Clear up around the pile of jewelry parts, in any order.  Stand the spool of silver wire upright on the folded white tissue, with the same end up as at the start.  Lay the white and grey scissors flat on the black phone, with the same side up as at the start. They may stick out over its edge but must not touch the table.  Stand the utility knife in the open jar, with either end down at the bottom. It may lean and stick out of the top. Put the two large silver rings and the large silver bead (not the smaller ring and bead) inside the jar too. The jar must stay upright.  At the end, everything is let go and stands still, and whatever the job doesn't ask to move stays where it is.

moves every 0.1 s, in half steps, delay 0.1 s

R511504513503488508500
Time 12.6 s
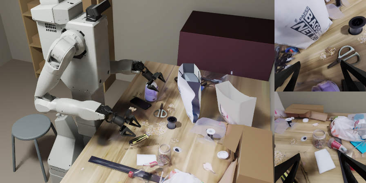C535 R506795565587537468467497406089e359785623 L549795685575562477443542429090e410788738

R522506526505476513500 L496500501
R532502529503468516500 L496502501
R534498524501466515500
R539500531502466516500
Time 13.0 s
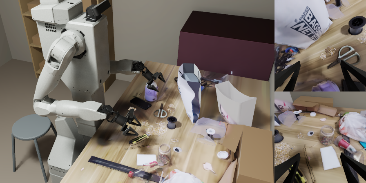C535 R509797570587547484483497401089e360785613 L549795685575562477443542429090e410788738

R541504536500466519500
R543504538500466517500
R544502533497466516500
R543502531496466518500
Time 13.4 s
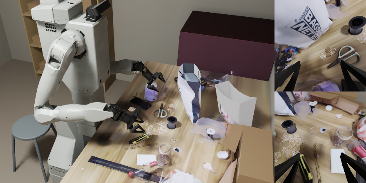C535 R515799579581558505508498400089e367787595 L549795685575562477443542429090e410788738

R544502533496466518500
R547498532493466515500
R547500530493468515500
R547500532491466516500
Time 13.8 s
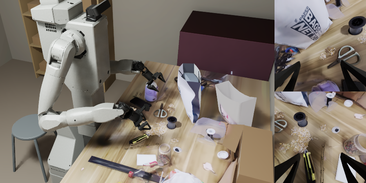C535 R522801589568569523532499405089e378785576 L549795685575562477443542429090e410788738

R551498529490468514500e597454378
R552498532488466515500e615416334
R553502534485462518500e637388319
R559506534482458521500e663376331
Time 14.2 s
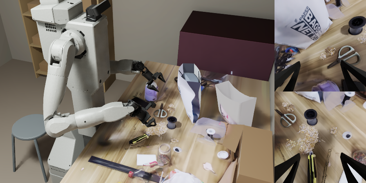C535 R528803598557576532550499413089e392779559 L549795685575562477443542429090e410788738

R564510543479452524500e688368348
R571514549476444528500e709362366
R576518553470438530500e728358384
R582522556467434531500e746352404
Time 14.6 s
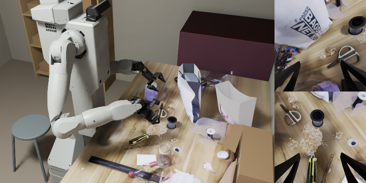C535 R532804604549580536561499421089e405772548 L549795685575562477443542429090e410788738

R587524560461428533500e763344421
R592526561457422534500e776338440
R597528563451418535500e789330458
R603528563446412532500e799324480
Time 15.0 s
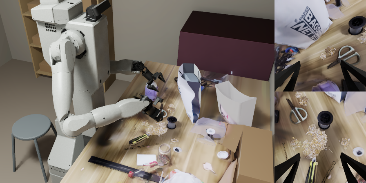C535 R536806611538584539572500431089e419766543 L549795685575562477443542429090e410788738

R608530563441408532500e809318502
R611530567437404531500e812314522
R613530561432400529500e811310544
R618532558427398526500e808312564
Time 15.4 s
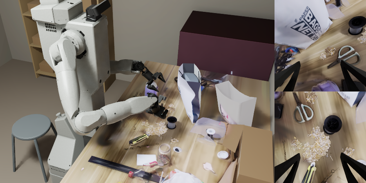C535 R541809619526588539583500445089e435760542 L549795685575562477443542429090e410788738

R618532551425398522500e795318582
R611526537428406519500e766332584
R607522527427408515500e746340593
R602516519428412513500e722356597
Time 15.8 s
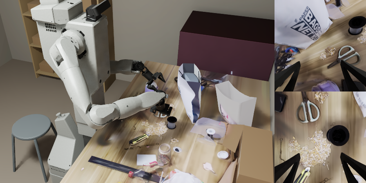C535 R546814628513593534594500465089e453752546 L549795685575562477443542429090e410788738

R595508511433420509500e690374598
R587502505440430504500e658396592
R576492505450442503500e623420583
R564486507464458500500e587446571
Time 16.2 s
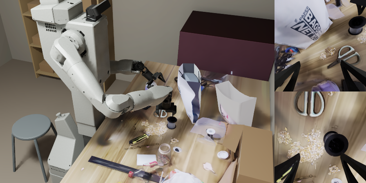C535 R554819630501599514600500495089e471742554 L549795685575562477443542429090e410788738

R548482517480472497500e553474553
R527490522490484497500
R507504513494490502500
R503504508496494501500
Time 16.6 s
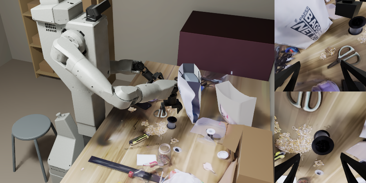C535 R562817632501600500599499513089e481736563 L549795685575562477443542429090e410788738

R505494507e501506508
R506492504e499506504
R504494505
R498498505
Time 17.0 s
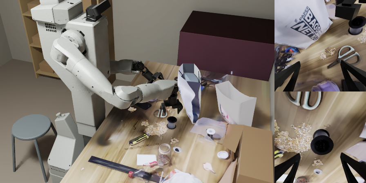C535 R562817632502600499599498515089e482737564 L549795685575562477443542429090e410788738

R503496501
R503496501
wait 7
R508524497
R515546495
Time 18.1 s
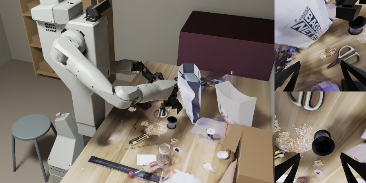C535 R562818632501600499599499515089e482738565 L549795685575562477443542429090e410788738

R512558498
R501560504e488544532
R497556503e485544529
R492556507
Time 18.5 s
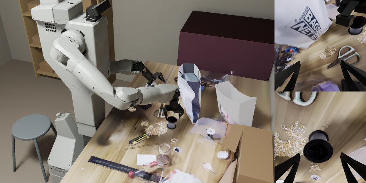C535 R566826631502600499599498515089e481742569 L549795685575562477443542429090e410788738

R491538503501500502471
R499514503500500500471
R500502500500500500483
R503498501500500500493
